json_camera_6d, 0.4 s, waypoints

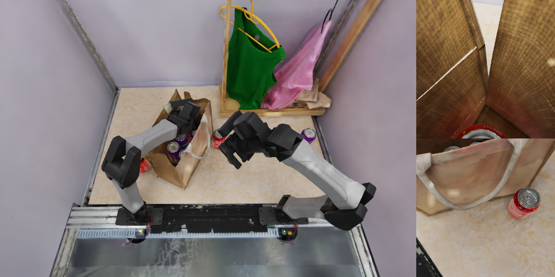R 105 58 752, -43 8 90, 63 -68 36, 74. L -100 -59 1013, -9 -28 96, 98 -17 4, 74. Camera 942, -3 -50 -86
{"right": {"position": [0.105, 0.058, 0.752], "rotation": [-0.644, -0.727, -0.238, 0.634, -0.681, 0.365], "gripper": 0.074}, "left": {"position": [-0.100, -0.059, 1.013], "rotation": [-0.154, -0.945, -0.290, 0.984, -0.173, 0.040], "gripper": 0.074}}

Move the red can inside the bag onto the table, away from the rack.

{"right": {"position": [0.106, 0.058, 0.752], "rotation": [-0.644, -0.727, -0.238, 0.634, -0.681, 0.365], "gripper": 0.074}, "left": {"position": [-0.107, -0.045, 1.022], "rotation": [-0.136, -0.954, -0.269, 0.986, -0.155, 0.053], "gripper": 0.074}}
